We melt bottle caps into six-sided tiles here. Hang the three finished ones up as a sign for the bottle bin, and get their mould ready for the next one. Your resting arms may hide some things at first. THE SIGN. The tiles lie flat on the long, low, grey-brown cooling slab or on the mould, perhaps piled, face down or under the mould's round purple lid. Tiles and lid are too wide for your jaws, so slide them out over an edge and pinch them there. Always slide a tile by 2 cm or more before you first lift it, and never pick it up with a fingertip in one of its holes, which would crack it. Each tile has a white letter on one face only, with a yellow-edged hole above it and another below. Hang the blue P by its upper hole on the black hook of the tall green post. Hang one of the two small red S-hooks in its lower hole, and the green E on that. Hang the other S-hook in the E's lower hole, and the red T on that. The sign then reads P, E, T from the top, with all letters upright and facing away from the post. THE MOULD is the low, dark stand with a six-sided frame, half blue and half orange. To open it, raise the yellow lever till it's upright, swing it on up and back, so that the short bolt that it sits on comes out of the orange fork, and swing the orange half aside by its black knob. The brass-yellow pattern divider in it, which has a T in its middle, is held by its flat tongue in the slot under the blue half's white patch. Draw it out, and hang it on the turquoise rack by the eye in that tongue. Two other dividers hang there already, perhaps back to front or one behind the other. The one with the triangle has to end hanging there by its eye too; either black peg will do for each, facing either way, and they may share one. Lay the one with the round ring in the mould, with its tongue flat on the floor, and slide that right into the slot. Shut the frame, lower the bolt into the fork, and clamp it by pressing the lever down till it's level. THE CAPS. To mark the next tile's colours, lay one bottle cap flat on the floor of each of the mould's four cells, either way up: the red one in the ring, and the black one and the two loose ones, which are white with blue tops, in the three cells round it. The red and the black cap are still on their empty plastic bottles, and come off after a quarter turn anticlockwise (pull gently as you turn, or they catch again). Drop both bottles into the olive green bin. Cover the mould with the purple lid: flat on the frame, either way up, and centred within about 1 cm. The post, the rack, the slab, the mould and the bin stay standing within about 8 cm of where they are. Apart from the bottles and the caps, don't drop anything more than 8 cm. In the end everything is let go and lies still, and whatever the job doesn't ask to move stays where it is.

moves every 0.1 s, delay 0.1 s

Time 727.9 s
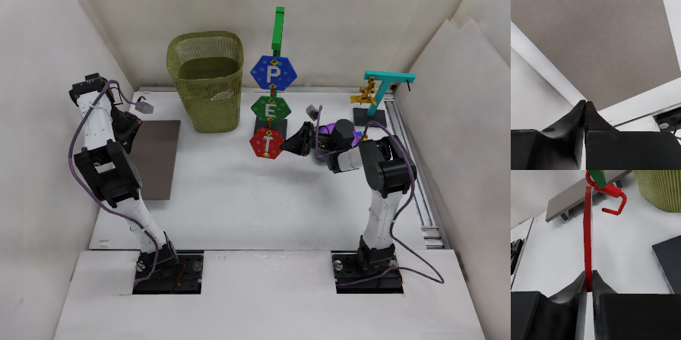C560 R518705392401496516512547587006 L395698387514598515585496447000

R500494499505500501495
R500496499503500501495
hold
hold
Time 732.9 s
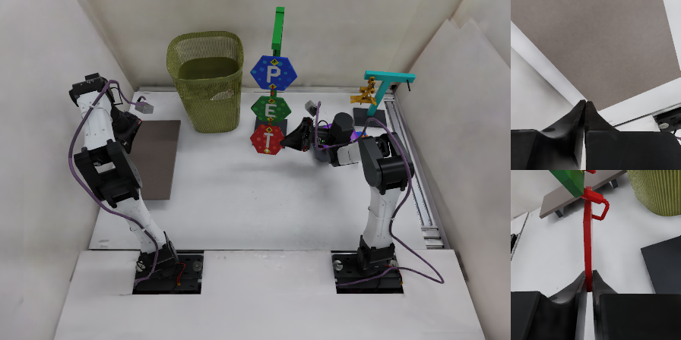C560 R519706397401497514511544589006 L395698387514598515585496447000

R501504504503500499495
R501502505505500499495
R501500506506500499495
R501501506509500499495
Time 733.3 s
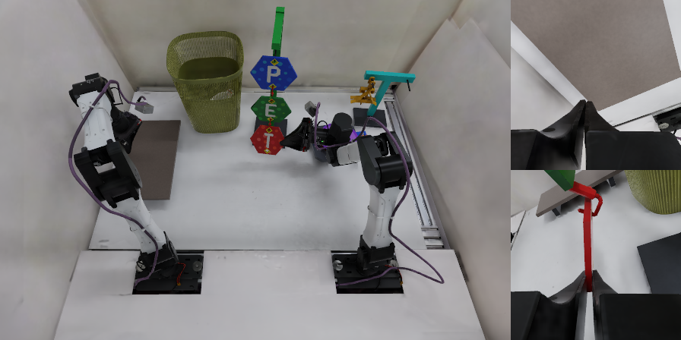C560 R519707399401498514512541590006 L395698387514598515585496447000

R501504506512500498495
R501505505514499498495
R501503506517499498495
R500501505518499498495
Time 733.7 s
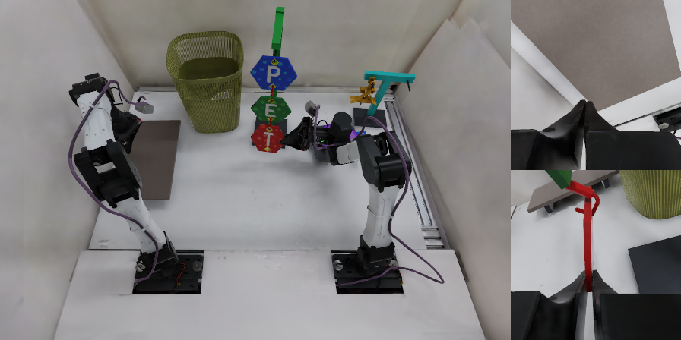C560 R519708401401498514513532594006 L395698387514598515585496447000

R500499504518499498495
R500498503519499497495
R500498504518499497495
R500499502518499498495
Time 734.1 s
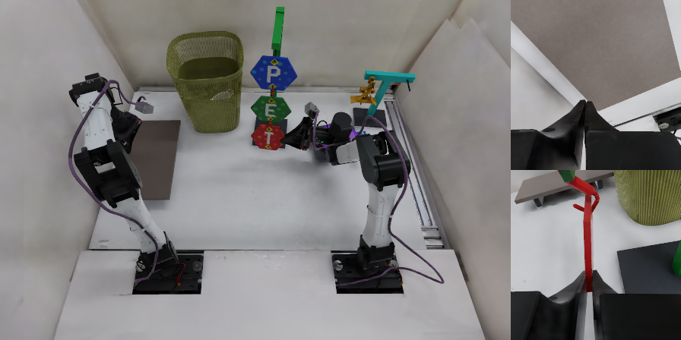C560 R520709403401499514514517598006 L395698387514598515585496447000

R500499500516499498495
R499499498512499499495
R499500497508499499495
R499500496505499499495
